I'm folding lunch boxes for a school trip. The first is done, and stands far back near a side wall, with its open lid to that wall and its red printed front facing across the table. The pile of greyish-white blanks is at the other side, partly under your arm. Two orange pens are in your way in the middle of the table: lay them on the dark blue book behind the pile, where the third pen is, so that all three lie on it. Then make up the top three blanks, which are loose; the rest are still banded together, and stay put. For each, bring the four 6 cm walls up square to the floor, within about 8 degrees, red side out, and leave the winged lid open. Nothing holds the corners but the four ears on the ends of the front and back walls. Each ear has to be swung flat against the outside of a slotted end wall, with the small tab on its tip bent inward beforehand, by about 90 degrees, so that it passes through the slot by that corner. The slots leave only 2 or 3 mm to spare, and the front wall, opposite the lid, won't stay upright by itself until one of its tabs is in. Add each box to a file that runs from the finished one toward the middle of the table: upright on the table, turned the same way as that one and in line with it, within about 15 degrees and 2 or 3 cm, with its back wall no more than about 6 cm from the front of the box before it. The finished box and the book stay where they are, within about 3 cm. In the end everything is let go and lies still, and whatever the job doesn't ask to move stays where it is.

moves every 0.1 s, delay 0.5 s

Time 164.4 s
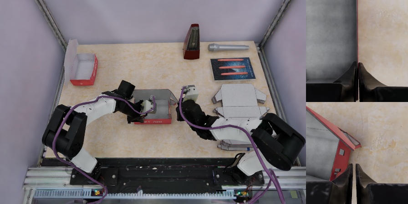C561 R521725368473550582596519520004 L480733355563577497497498400002

R500500499500499500529
R500500499500499500522
hold
hold
hold
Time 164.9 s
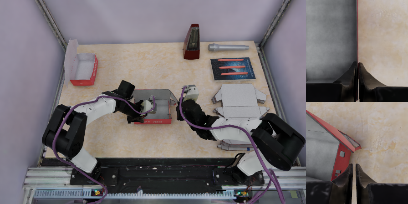C561 R521724368474549583596520519008 L480733355563577497497498400002

R500501499
R502510502
R504519504
R503520504
R501526501498498497500
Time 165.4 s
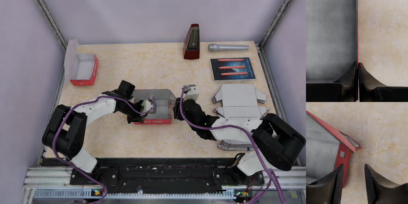C561 R521724368473549583596520519033 L480733355563577497497498400002

R497524500498497497500
R495522502498498498500
R494523502498498498500
R496519500498498497500
R495514502499498498500
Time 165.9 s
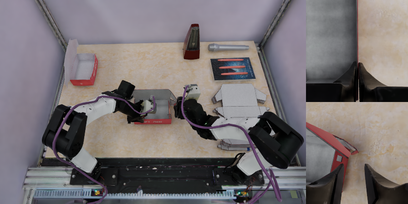C561 R522725370474547584596522518033 L480733355563577497497498400002

R495510504
R495510507
R495511508499498498500
R494508508
R493506507
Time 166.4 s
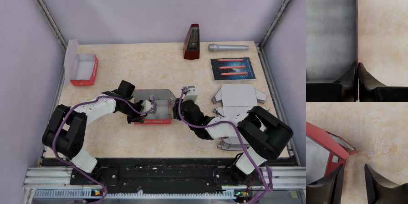C561 R521731372474549583596521518033 L480733355563577497497498400002

R493507505
R494507504
R495507503
R495505502
R496505502
